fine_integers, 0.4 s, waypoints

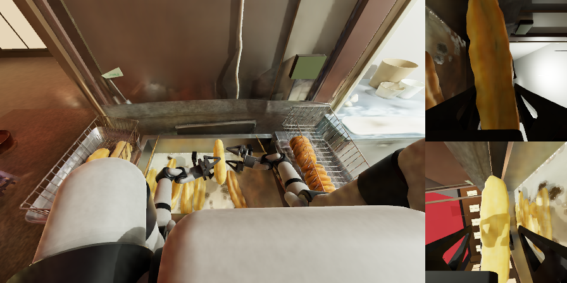R 525 -12 240, 41 91 -6, -14 -1 -99, 90. L 475 40 246, 41 -91 0, 0 0 100, 68. Base. Camera 63 63 841, 68 0 -73, -1 -100 -2
52511,-1164,23962,-15782,4416,-2293,8986,47472,4047,24599,15431,3324,3330,6844,0,0,0

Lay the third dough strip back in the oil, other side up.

52817,2796,24151,-15672,4489,-2309,9000,47478,4059,24596,15436,3331,3331,6666,-1,0,4
